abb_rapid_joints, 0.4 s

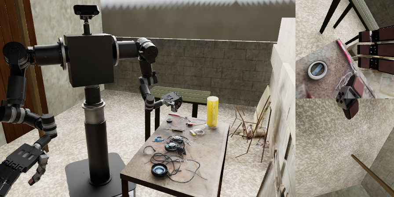R joints 122 -79 -126 -69 -63 63 65, 624 -490 145, 77 13 -62, 14 -99 -4, 117, tips -37 84 167, 68 210 227, 66 239 203, 65 257 170. L joints 105 75 101 83 79 -110 86, 80 740 115, 55 68 -49, 77 -63 -1, 39, tips -19 -99 157, -31 -136 153, -38 -158 130, -36 -176 103. Torso joints 107. Base. Camera 1668 -319 906, -85 41 -34, 43 90 0
T_ROB_R: MoveAbsJ [122.2,-79.2,-125.8,-69.4,-63.2,63.1,65.1], vmax, fine, tool0;
T_ROB_R: g_MoveTo 117.0;
T_ROB_R: Set_thumb [-37.4,84.3,167.1];
T_ROB_R: Set_index [68.2,210.4,226.9];
T_ROB_R: Set_middle [66.0,238.8,202.6];
T_ROB_R: Set_ring [64.5,257.3,169.9];
T_ROB_L: MoveAbsJ [104.6,74.6,100.9,83.2,79.4,-109.5,85.6], vmax, fine, tool0;
T_ROB_L: g_MoveTo 38.8;
T_ROB_L: Set_thumb [-19.3,-99.1,156.8];
T_ROB_L: Set_index [-30.9,-136.0,152.9];
T_ROB_L: Set_middle [-37.8,-157.9,130.1];
T_ROB_L: Set_ring [-36.4,-175.7,102.8];
Set_torso [107.0];
Set_base [0.0,0.0,0.0];

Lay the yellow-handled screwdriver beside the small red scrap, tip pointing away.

T_ROB_R: Set_thumb [-37.4,84.5,166.8];
T_ROB_R: Set_index [67.9,210.3,226.9];
T_ROB_R: Set_ring [63.6,257.1,169.8];
T_ROB_L: MoveAbsJ [92.1,81.5,100.3,66.4,80.8,-110.6,80.6], vmax, fine, tool0;
T_ROB_L: g_MoveTo 38.2;
T_ROB_L: Set_thumb [-19.1,-99.3,156.6];
T_ROB_L: Set_middle [-38.0,-157.3,129.6];
T_ROB_L: Set_ring [-36.5,-175.5,102.7];
Set_base [0.0,0.0,0.1];
